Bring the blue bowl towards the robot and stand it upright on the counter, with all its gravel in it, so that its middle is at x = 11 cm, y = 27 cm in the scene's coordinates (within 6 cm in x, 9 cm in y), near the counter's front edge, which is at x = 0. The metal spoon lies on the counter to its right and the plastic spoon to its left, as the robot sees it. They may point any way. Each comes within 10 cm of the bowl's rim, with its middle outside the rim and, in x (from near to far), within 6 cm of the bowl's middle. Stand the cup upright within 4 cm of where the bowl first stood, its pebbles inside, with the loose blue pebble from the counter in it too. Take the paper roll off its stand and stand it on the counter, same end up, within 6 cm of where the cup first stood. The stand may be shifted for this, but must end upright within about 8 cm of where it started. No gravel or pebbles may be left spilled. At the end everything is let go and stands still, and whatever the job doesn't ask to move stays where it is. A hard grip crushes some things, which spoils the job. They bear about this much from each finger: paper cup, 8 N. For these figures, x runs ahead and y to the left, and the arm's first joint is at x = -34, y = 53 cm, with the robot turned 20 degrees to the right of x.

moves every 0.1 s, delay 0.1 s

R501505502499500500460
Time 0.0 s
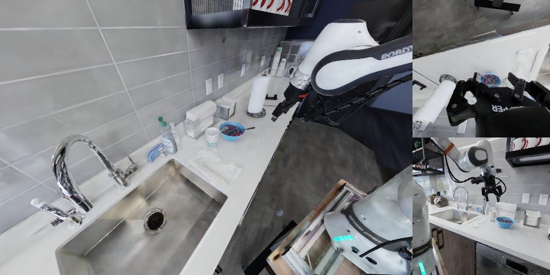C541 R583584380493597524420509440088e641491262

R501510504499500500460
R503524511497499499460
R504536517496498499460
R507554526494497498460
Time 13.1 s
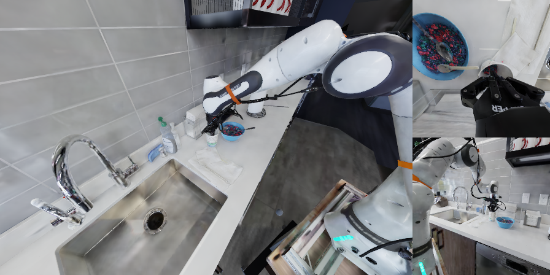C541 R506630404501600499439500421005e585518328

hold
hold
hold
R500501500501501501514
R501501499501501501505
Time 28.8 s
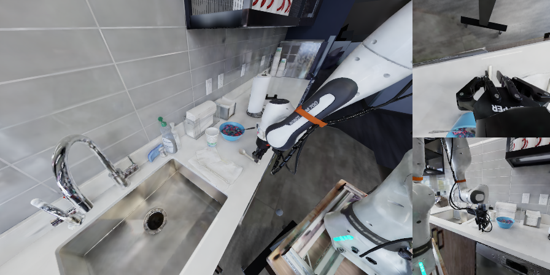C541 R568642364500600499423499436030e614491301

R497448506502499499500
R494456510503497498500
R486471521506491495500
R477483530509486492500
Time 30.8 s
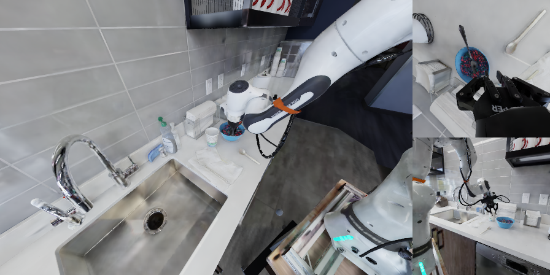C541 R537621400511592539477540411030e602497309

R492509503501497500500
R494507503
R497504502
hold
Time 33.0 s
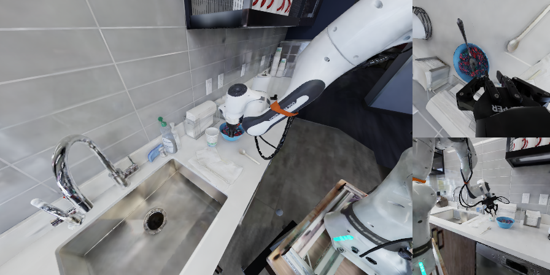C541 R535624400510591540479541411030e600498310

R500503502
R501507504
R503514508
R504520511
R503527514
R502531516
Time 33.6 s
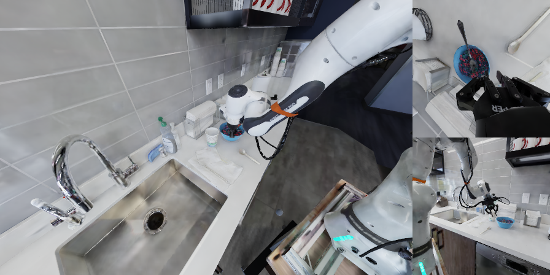C541 R537626401511591540479541411030e599499311

R500533517
R498532518
R496527518
R495521517
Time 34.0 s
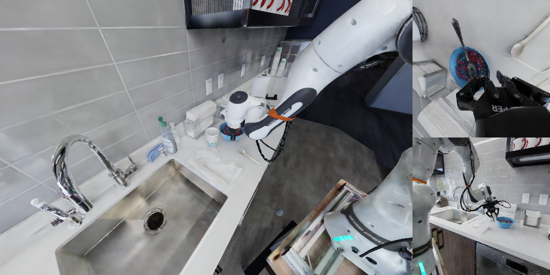C541 R539633403511591539479541411030e597501314

R494515515
R494510513
R494507511
R494506511
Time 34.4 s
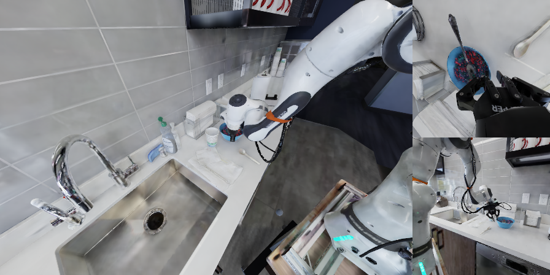C541 R539636404511591539479541411030e595503316

R495506510
R496506509
R497506506
R497504503
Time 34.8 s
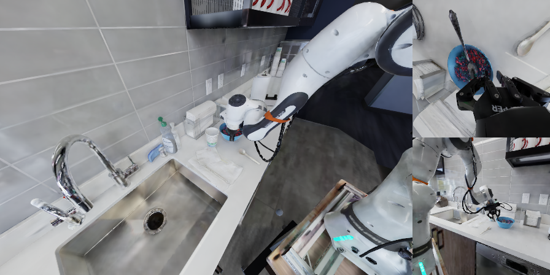C541 R538637407510591540479541411030e595504317

R498501500
R498499498
R499498498
R501498498
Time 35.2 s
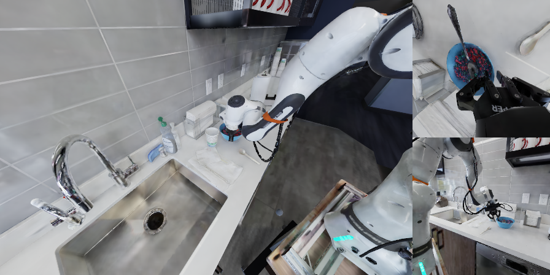C541 R537638407510591540479541411030e594505318

R502498498
R502498498
R502498498
R502498498
R502498498
R502498498
R502498498
R502498498
R502499498
R502499498
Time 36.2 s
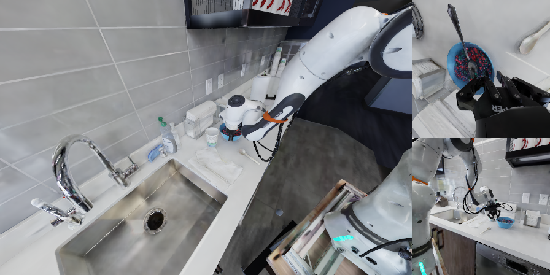C541 R537637407509591540479541411030e594505318

R502500498
R502500499
hold
hold
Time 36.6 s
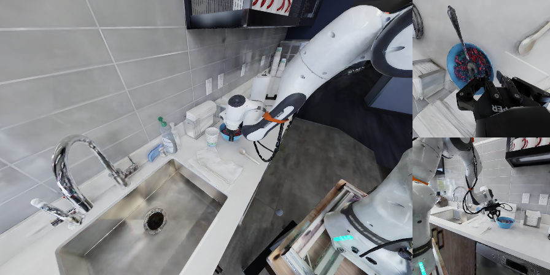C541 R537637407509591540479541411030e594505318

hold
R500500500500500500470
R501500500500500500470
R501500500500500500472
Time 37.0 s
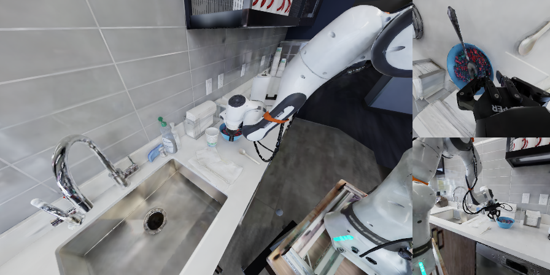C541 R537637407509591540479541411023e594505318

R501500500500500500483
R500500500500500500493
hold
hold
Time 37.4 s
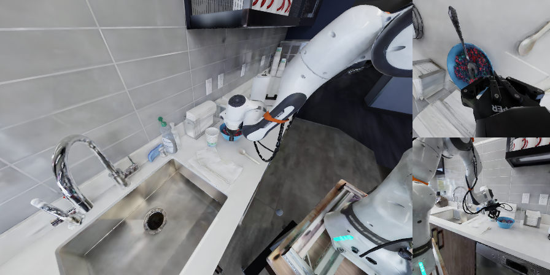C541 R538637407509591540479541411004e594504318

R500496500
R500491500501500499496
R500485500503500499496
R500478500504500499496
R504475498504501499497
R507471495505503500497
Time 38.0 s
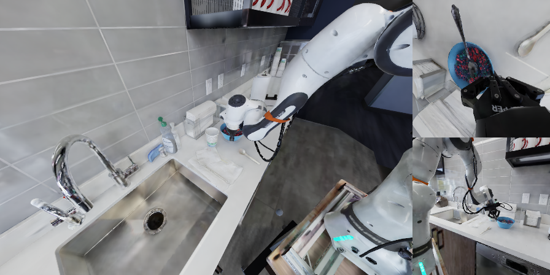C541 R538636407510591540480542411004e595504317

R517474489504505500497
R526476484504507500497
R536480479504509501497
R542482476504510501497
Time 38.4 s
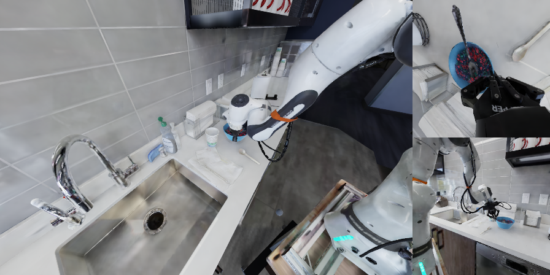C541 R544634403513590541477543413004e598501314

R544482474503511501497
R544482473503511501497
R542481473503510502497
R541481474504510502497
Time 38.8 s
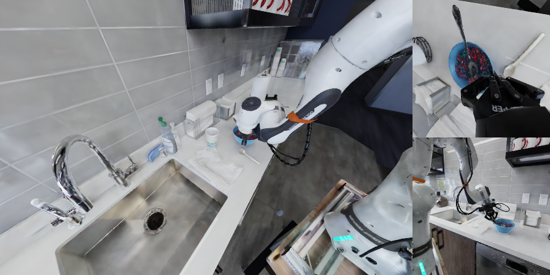C541 R558635394518590539468543415004e605496309

R536481477504509502497
R532482481504508502497
R522485488504507502497
R514488495504505502497
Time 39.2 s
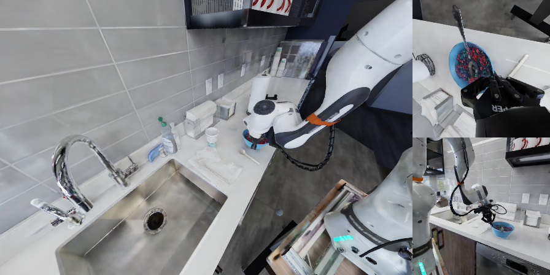C541 R570635385521590537461543419004e611493304

R506492502504503501497
R501495506504502501497
R498497510504501501497
R496500512504501502497
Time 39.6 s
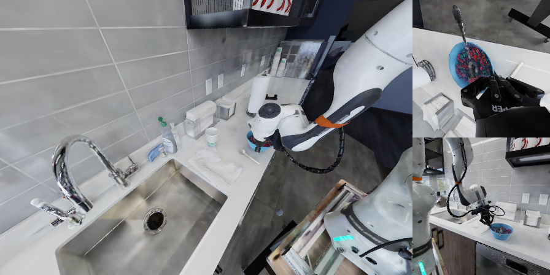C541 R574636382523590537459543420004e613492303

R494501513503501502497
R493502513503501502497
R492501513503500502497
R492501513502500502497
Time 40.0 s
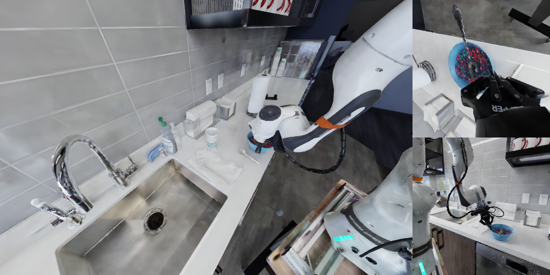C541 R574637381523589538459545421004e613492303

R492500513
R492500513
R492500513
R492500513
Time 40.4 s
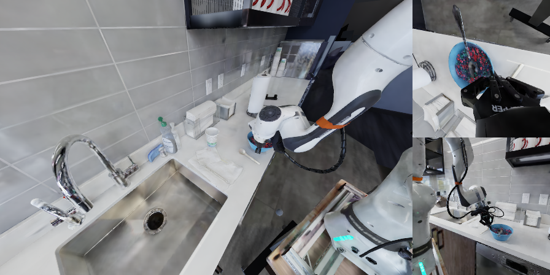C541 R574637381523589538458545421004e613492304

R492500512
R493500509
R494500506
R496500502
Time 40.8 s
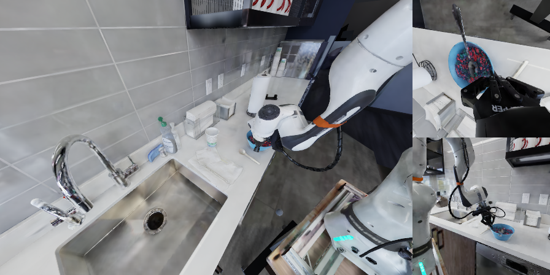C541 R573637384522589539457545421004e612493305

R498500499
R500500498
R500500498
R501500497
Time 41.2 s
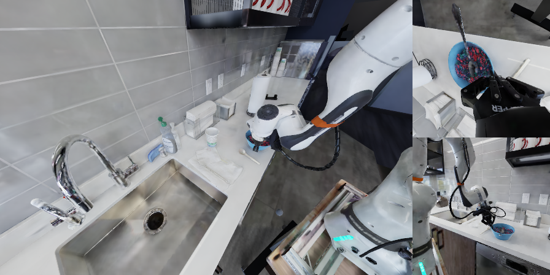C541 R572637385522589540458545421004e611493305

R501499497500500500526
R500499497500500500526
R501499497500500500525
R502499496500501500515
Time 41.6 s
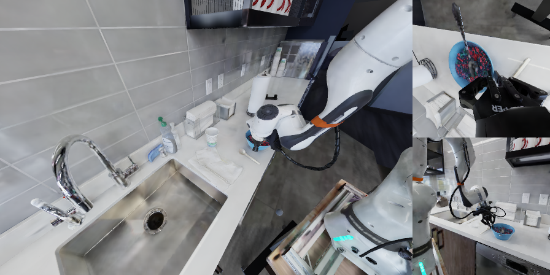C541 R572637385521589540458545421025e611493305

R502495494500501500505
R501490492
R498478487
R497467481
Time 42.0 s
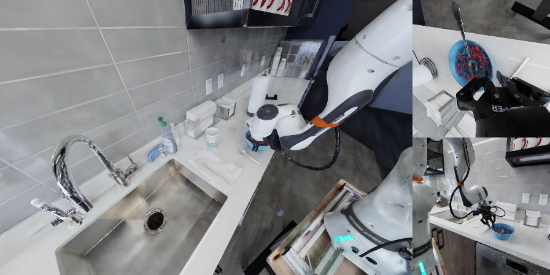C541 R571636385521589541458546422030e611492304

R501462479
R505461478497500499500
R517469485491499498500
R527477491484498497500
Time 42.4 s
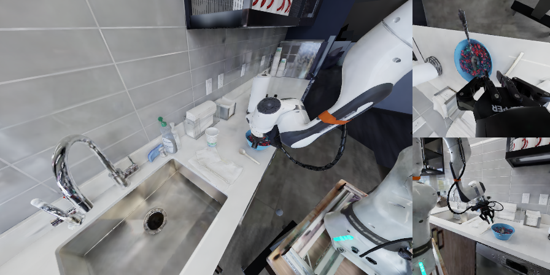C541 R568627383520589541457546423030e617490299

R543485503476496496500
R554490514470495496500
R558492522468496496500
R556494525469497496500
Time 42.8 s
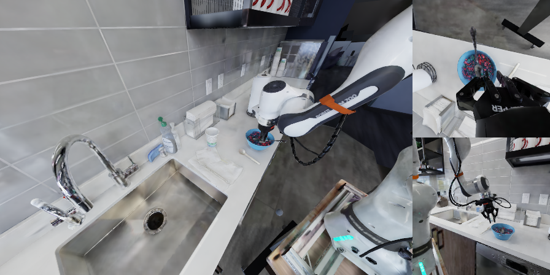C541 R580622385523595522459530414030e622489296

R545497523473497496500
R535501520476497497500
R522504514481497498500
R513505510485498499500
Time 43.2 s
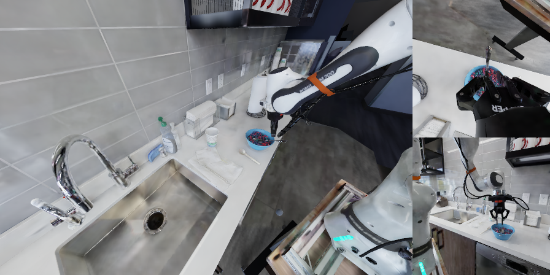C541 R595619391526596499460510409030e621490301

R505505505490498499500
R501505501493498500500
R498504499494499501500
R498503497495499502500
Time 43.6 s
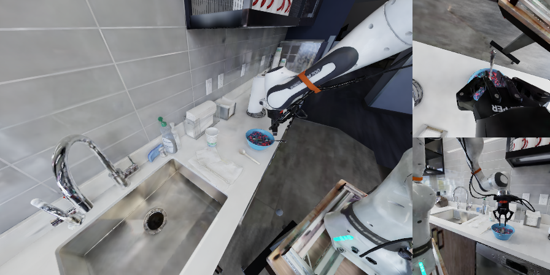C541 R598620394529595493462505408030e617492305

R497502497495499502500
R498502496496499502500
R498502497497500502500
R499502499
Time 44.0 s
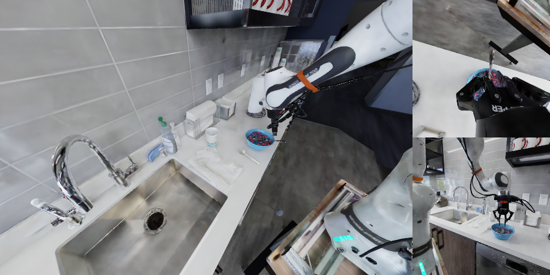C541 R598620393528595490462502407030e616492306

hold
hold
hold
hold
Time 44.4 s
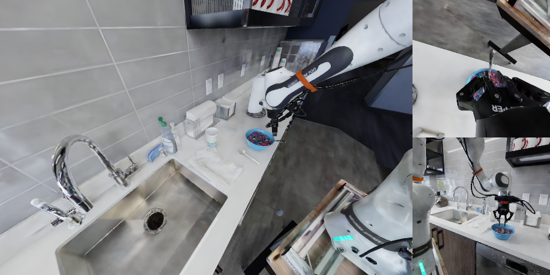C541 R598620393527596489462500407030e616492307

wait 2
R503502498500499500500
R506504497
R512509494500498500500
R518514491500496500500
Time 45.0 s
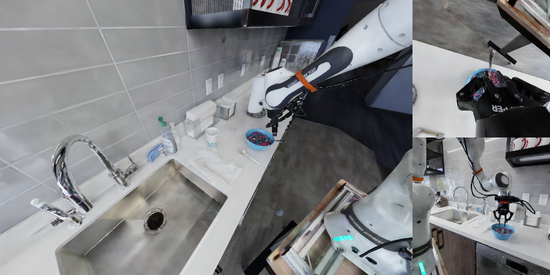C541 R598621393527596489462500407030e616492307

R519520491501496500500
R519523492502496500500
R516524495502496500500
R514525497503497500500
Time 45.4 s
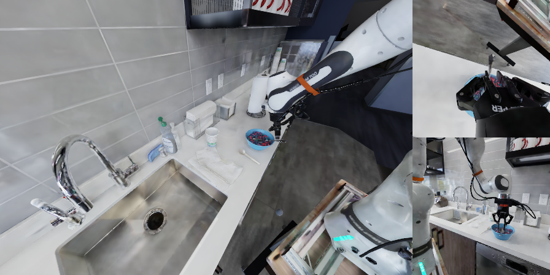C541 R602625390527595487464498407030e616492307

R511521500503497500500
R509517501503498500500
R507510502503498500500
R505506502503498500500
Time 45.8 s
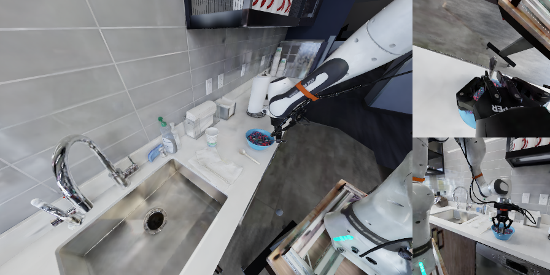C541 R604631389528595487464498407030e615493309

R504503502503498500500
R504502502503498500500
R504502502503498500500
R504502502503498500500
R504502501502498500500
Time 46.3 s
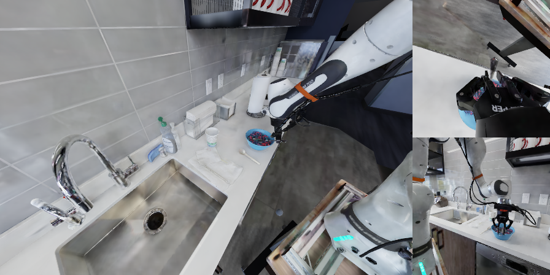C541 R605632390528595488465498406030e615493309

R502501499
hold
R499498499
R498498499
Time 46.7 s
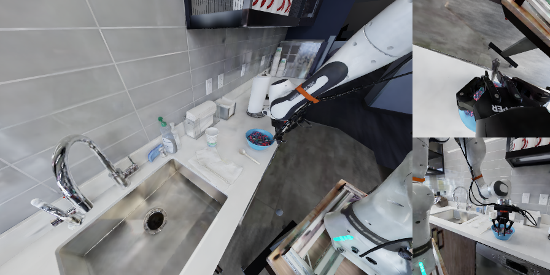C541 R606633390528595490466500406030e615493309

R498497499
R499498499
R500498499
hold
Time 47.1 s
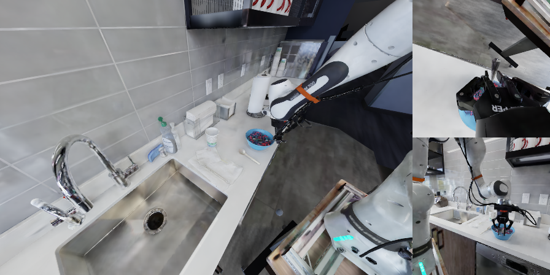C541 R606632390528596490466500406030e615493309

hold
hold
hold
hold
R500500499500500500470
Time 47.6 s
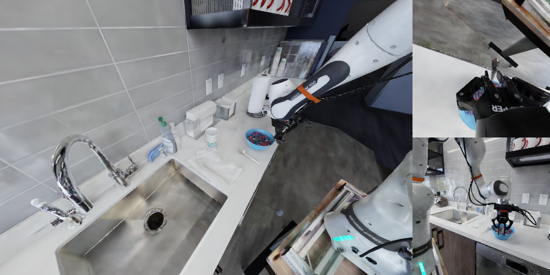C541 R606632390527596490466500406030e616493309

R500500499500500500470
R500500500500500500472
R500500500500500500483
R500499500500500500485
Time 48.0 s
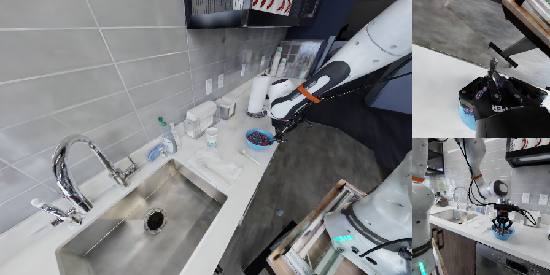C541 R606632390528596490466500406015e616493309

R500499500500500500485
R500496500501500502485
R500492500502500504490
R499487500503500509490
R499483501505500512490
R498479500506500517490
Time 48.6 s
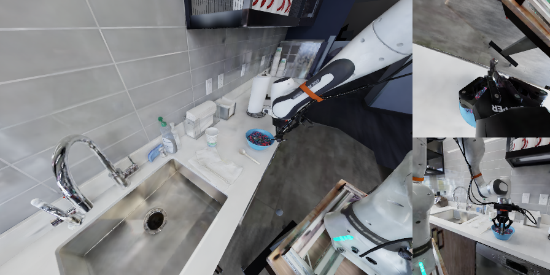C541 R606630390525596492467501406015e618492307

R498478499506501520490
R498480501506501520490
R499482503506501519490
R500489514504502513490
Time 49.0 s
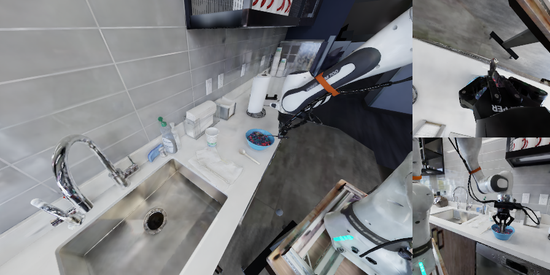C541 R606624390510599497467501406015e625490301

R502495524503503508490
R505502543502505505490
R509507560501506503490
R512511574500507501490
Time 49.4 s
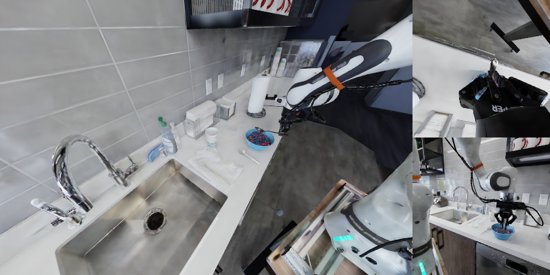C541 R606621395500600500464500407015e627490300

R515516581500507499490
R513521575499506498490
R510524566498505498490
R505533551497504498490
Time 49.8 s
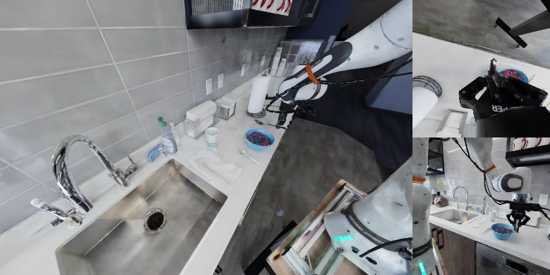C541 R611622414499600503458502409015e619494312

R501539539497502499490
R498547526497501500490
R497551517
R497549513
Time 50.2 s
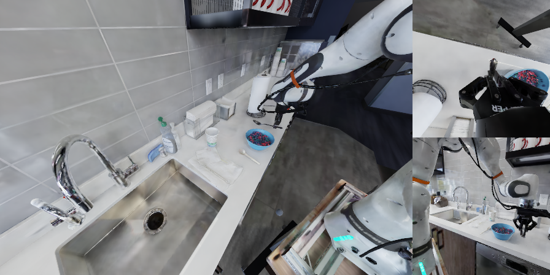C541 R613631422502600501456501410015e612500323

R497545512
R497537511
R497531511
R497525511
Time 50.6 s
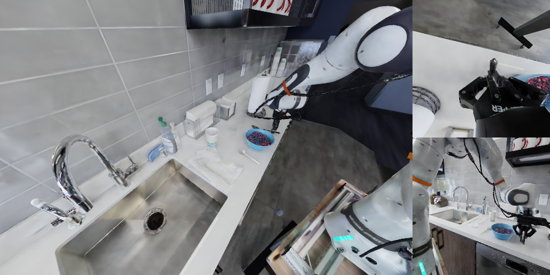C541 R613642423502600499456500410015e608505329

R497522510
R497518509
R496515509
R496512509
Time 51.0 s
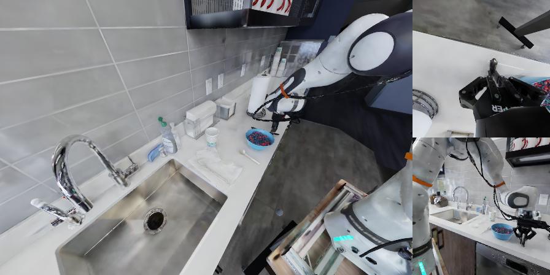C541 R613645423502600499456500410015e608507331

R496511508
R496511508
R497511507
R498510507
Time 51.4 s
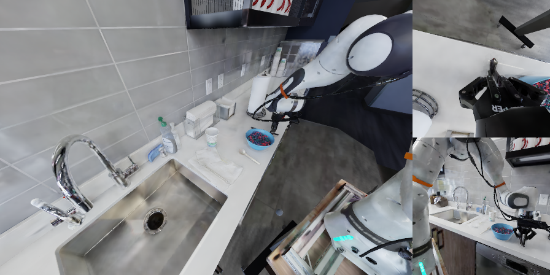C541 R612645424502600500456500410015e608508331

R499508505
R499504503
R499502501
hold
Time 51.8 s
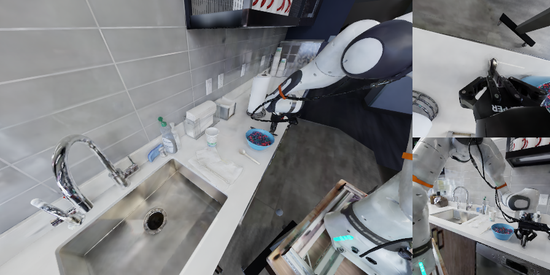C541 R612648426500600500456500410015e608509333

hold
R500499498
R500499498
R500499498
R500499498
R500499498
R500499498
R500499498
R500499498
R500499498
R500499498
R500499498
R500499498
hold
R500499498500500500540
R500499498500500500540
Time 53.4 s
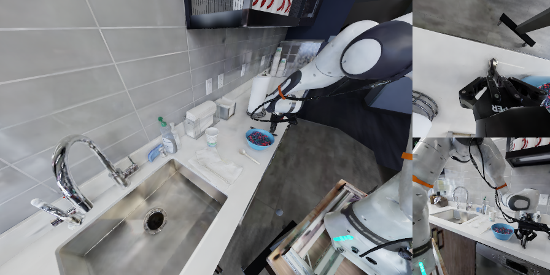C541 R612648426500600500456500410015e607510334

R500498498500500500540
R500497500500500500535
R500491501500500500525
R500486501500500500515
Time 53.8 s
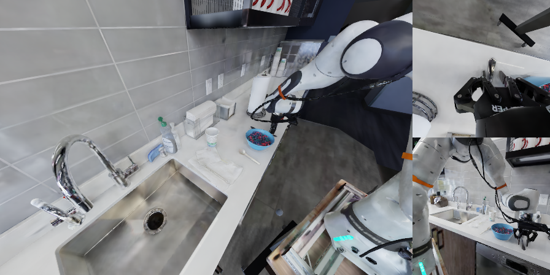C541 R612648425500600500456500410049e608509333

R500472500500500500506
R501460498
R501449496
R501442494
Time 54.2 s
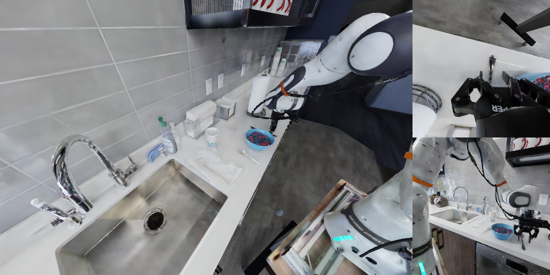C541 R611641427499600501457501410060e609506330

R494448491499502500500
R488456488500504501500
R473470483502506503500
R461481478504508505500
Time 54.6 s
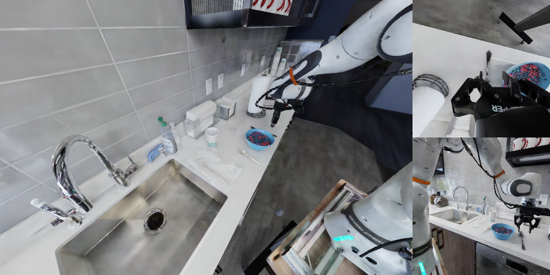C541 R608626426497600503456501410060e613500322

R446489473507510507500
R435492472509511509500
R427492470511512511500
R424491469511513512500
